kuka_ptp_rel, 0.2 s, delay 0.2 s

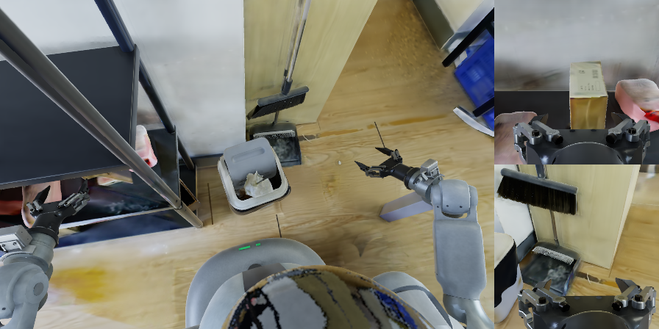R joints -91 50 71 106 21 -34 -50, 414 -456 376, 74 31 -59, 38 -93 -1, 97. L joints 147 -34 -112 -130 -89 26 -8, 421 467 563, 87 2 -50, 2 -100 -1, 95. Camera 122 32 1252, 36 -7 -93, -19 -98 0

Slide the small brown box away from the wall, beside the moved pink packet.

L: PTP_REL {A1 2.97, A2 0.30, A3 -1.65, A4 -0.84, A5 -1.20, A6 -1.74, A7 -1.06}
L: GRIP(96.3)
